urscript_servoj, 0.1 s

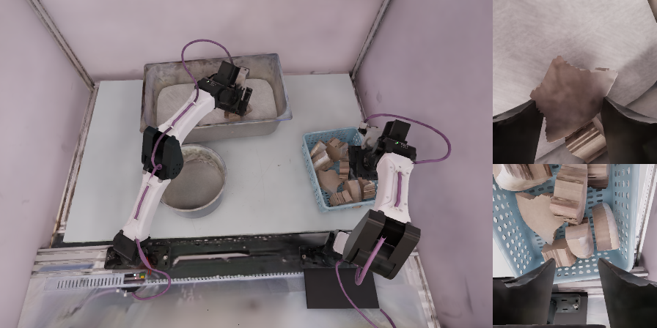R joints -24 72 58 -55 -9 -23, 229 -395 138, 38 0 -93, 0 -100 0, 54. L joints -30 146 139 -46 1 -6, 526 -1 98, 52 -32 -79, -43 -90 8, 65. Camera -158 -29 966, 46 -1 -89, -1 -100 1
servoj([-0.4263, 1.2651, 1.0070, -0.9646, -0.1583, -0.4015]) # right
rq_move(92) # right
servoj([-0.5175, 2.5451, 2.4293, -0.8074, 0.0179, -0.1028]) # left
rq_move(57) # left

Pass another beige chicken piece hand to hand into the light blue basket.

servoj([-0.3994, 1.3093, 1.1508, -1.1235, -0.2003, -0.3752]) # right
rq_move(0) # right
servoj([-0.5137, 2.4541, 2.3690, -0.7618, 0.0633, -0.0525]) # left
rq_move(91) # left
